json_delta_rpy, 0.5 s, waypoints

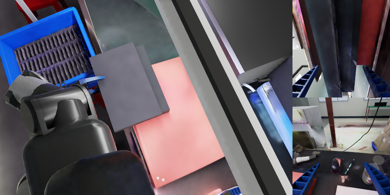R 437 -213 245, 95 15 -29, 15 -99 -1, 102. L 100 423 92, 100 1 0, 1 -1 -100, 102. Camera 137 -8 1158, 10 27 -96, 94 -35 0

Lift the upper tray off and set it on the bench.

{"left": {"position": {"x": 0.6, "y": 0.1, "z": 6.0}, "rotation": {"roll": 0.2, "pitch": 0.0, "yaw": -0.1}, "grip": 0.58}}
